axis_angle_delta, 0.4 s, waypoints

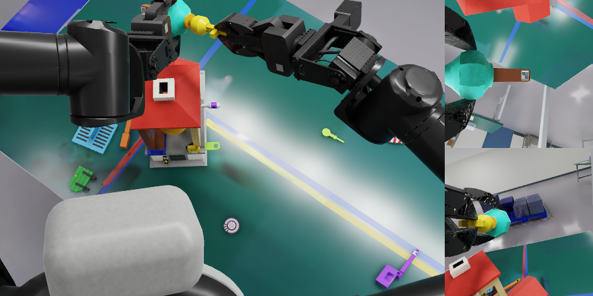R 507 -82 430, 44 79 -43, -42 -25 -87, 10. L 564 10 377, 76 -15 -63, 64 6 76, 69. Camera 78 -111 1114, 29 2 -96, 6 -100 0

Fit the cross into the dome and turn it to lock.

right position: 0.1 0.0 0.0; rotation: 0.36 -0.21 -0.91 0.2; gripper: 0.0
left position: -0.2 -0.2 0.0; rotation: -0.94 -0.34 0.03 0.1; gripper: 2.7
